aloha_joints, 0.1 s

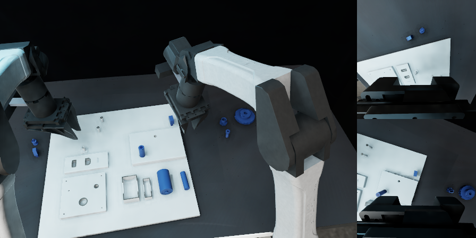R joints 21 113 92 -53 0 2, 371 -104 92, 26 10 -96, 33 -95 -1, 28. L joints 1 123 106 -74 6 -77, 399 195 94, -2 -10 -100, 98 -21 0, 27. Camera -115 0 707, 64 -10 -76, -15 -99 0
[0.012, 2.140, 1.844, -1.299, 0.097, -1.342, 0.36, 0.372, 1.966, 1.608, -0.929, 0.006, 0.042, 0.38]

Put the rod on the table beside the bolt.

[0.012, 2.140, 1.844, -1.299, 0.097, -1.342, 0.36, 0.560, 1.968, 1.656, -0.888, 0.011, 0.028, 0.37]
